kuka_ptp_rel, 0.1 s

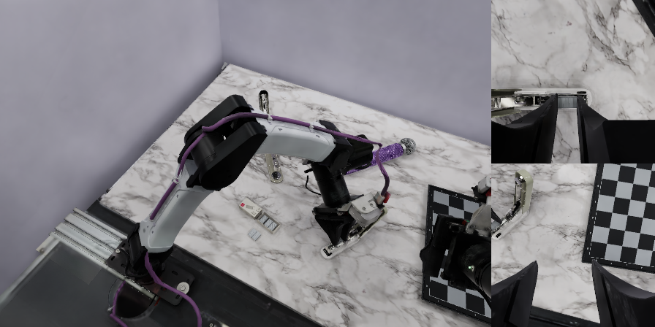R joints 25 50 49 -42 8 7, 234 -209 195, 71 20 -68, 27 -96 1, 59. L joints -39 127 95 -55 53 77, 255 -48 59, -48 -63 -60, -84 52 12, 21. Camera -111 -6 726, 54 29 -79, 47 -88 -1

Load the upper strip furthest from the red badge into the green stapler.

R: GRIP(60.3)
L: GRIP(14.6)
